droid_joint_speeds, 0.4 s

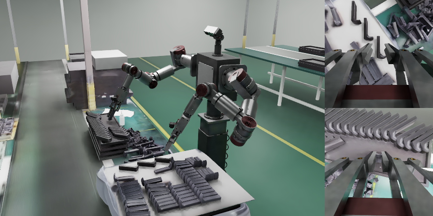R joints 161 -80 -100 -57 16 92 8, 633 -199 147, 53 13 -84, 24 -97 0, 14. L joints 41 35 -60 -114 -67 91 -26, 450 419 187, 40 -24 -88, -51 -86 0, 31. Camera 930 1680 888, -32 -88 -34, -94 34 0

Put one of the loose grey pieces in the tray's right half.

[-0.03, -0.01, 0.01, 0.02, -0.01, -0.06, -0.01, 1.00, 0.00, 0.00, 0.00, 0.00, 0.00, 0.00, 0.00, 0.61]
